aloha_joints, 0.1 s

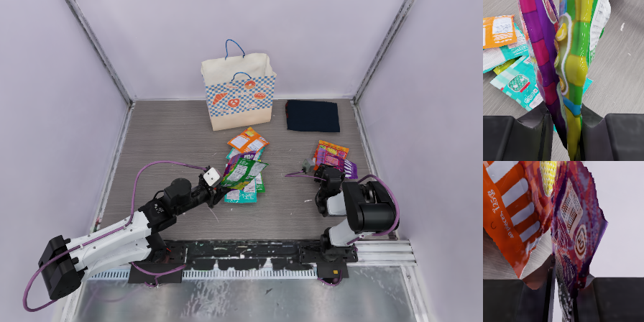R joints 0 88 8 57 20 -76, 316 -394 67, 87 -33 -37, 30 -23 93, 11. L joints -52 47 24 7 3 1, 187 53 184, 55 -79 -27, -82 -57 0, 16. Camera -165 -12 972, 50 1 -87, 0 -100 -2
[-0.912, 0.826, 0.421, 0.130, 0.048, 0.020, 0.18, 0.004, 1.540, 0.146, 0.992, 0.353, -1.320, 0.12]

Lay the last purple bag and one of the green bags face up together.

[-1.051, 0.811, 0.399, 0.221, -0.141, 0.691, 0.00, -0.002, 1.551, 0.149, 1.011, 0.354, -1.336, 0.00]
